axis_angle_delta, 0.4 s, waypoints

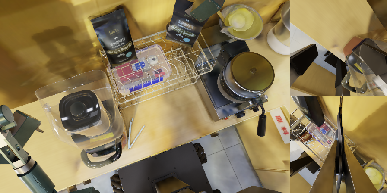R 617 -220 491, 29 29 -91, 70 -72 -1, 2. L 427 427 311, 0 3 -100, 66 -75 -2, 80. Camera 232 78 1070, 27 -10 -96, -34 -94 0

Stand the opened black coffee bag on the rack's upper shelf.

right position: 0.0 0.0 -1.2; rotation: 0.03 -0.95 -0.30 0.5; gripper: 0.0
